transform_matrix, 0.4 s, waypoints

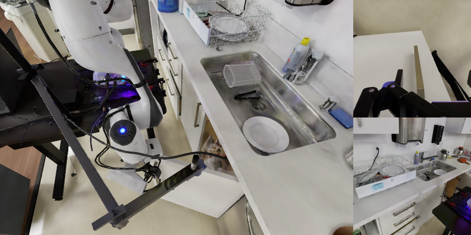R 559 38 -72, -4 3 -100, -62 -79 0, 88. Camera 861 95 655, -60 16 -78, 26 97 0
matrix: 0.787 -0.616 -0.043 0.559 -0.615 -0.788 0.033 0.038 -0.054 0.000 -0.999 -0.072; gripper: 0.088

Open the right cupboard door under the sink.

matrix: 0.786 -0.616 -0.044 0.560 -0.615 -0.788 0.037 0.037 -0.058 -0.002 -0.998 -0.075
